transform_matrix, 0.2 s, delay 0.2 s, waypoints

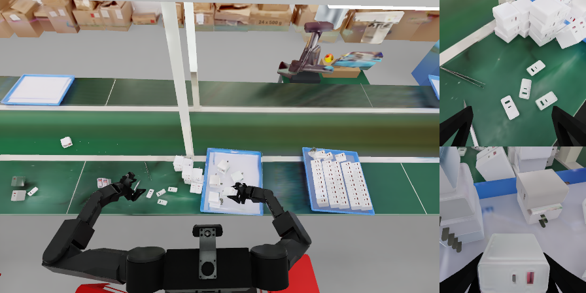R 452 -119 50, 31 82 -48, 94 -34 2, 55. L 444 373 169, 54 -55 -64, -71 -71 1, 82. Camera -116 -16 1338, 57 -3 -82, -2 -100 2
right matrix: 0.145 0.941 0.306 0.452 0.460 -0.338 0.821 -0.119 0.876 0.022 -0.481 0.050; gripper: 0.055
left matrix: 0.460 -0.707 0.537 0.444 -0.450 -0.707 -0.545 0.373 0.765 0.009 -0.643 0.169; gripper: 0.082

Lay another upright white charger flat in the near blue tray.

right matrix: 0.181 0.937 0.298 0.444 0.486 -0.349 0.801 -0.129 0.855 -0.001 -0.518 0.028; gripper: 0.083
left matrix: 0.457 -0.708 0.538 0.444 -0.450 -0.706 -0.547 0.373 0.767 0.008 -0.642 0.169
